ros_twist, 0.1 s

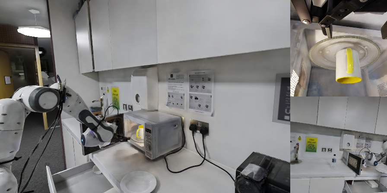R 724 26 114, 96 -13 -25, 14 99 1, 84. Camera -84 -735 568, 81 58 -14, 58 -82 -3

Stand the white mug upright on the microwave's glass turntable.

twist: {linear: {x: 0.000, y: 0.000, z: 0.000}, angular: {x: 0.00, y: 0.00, z: 0.00}}
gripper: {position: 0.083}
